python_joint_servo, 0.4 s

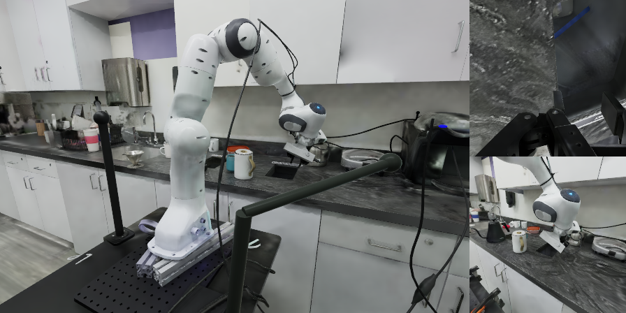R joints -40 15 6 -126 59 145 -73, 540 -273 71, 50 26 -82, 9 93 35, 41. Camera -553 -419 389, 88 39 -26, 41 -91 0
arm.servo_j([-0.691, 0.265, 0.108, -2.204, 1.023, 2.533, -1.279])
arm.gripper.move(0.041)

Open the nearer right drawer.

arm.servo_j([-0.628, 0.048, 0.056, -2.439, 0.712, 2.677, -0.766])
arm.gripper.move(0.040)
